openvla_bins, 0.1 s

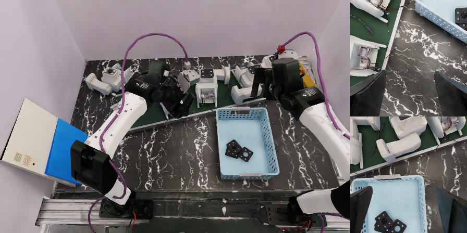R 328 -99 881, 8 -39 92, 100 7 -6, 89. L 27 -39 911, 66 6 75, 50 70 -50, 65. Camera 968, -5 -52 -85

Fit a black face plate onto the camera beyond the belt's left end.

139 130 126 125 129 130 248 135 132 129 129 133 135 178
